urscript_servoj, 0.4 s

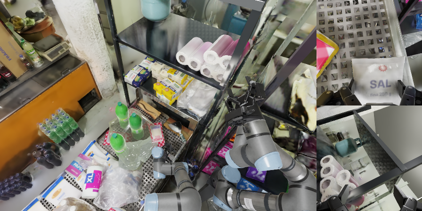R joints 104 -122 92 -170 -145 -82, 239 -281 866, 72 -66 19, -41 -19 89, 88. L joints 42 -68 120 -154 -103 44, 428 -113 14, -2 -31 -95, -100 7 0, 78. Camera 178 274 1341, 38 -45 -81, -76 -65 0
servoj([1.8115, -2.1306, 1.6061, -2.9610, -2.5292, -1.4365]) # right
rq_move(0) # right
servoj([0.7357, -1.1817, 2.0898, -2.6937, -1.7967, 0.7738]) # left
rq_move(29) # left

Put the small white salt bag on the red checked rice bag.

rq_move(1) # right
servoj([0.7322, -1.3746, 2.0346, -2.4851, -1.7482, 0.5995]) # left
rq_move(147) # left
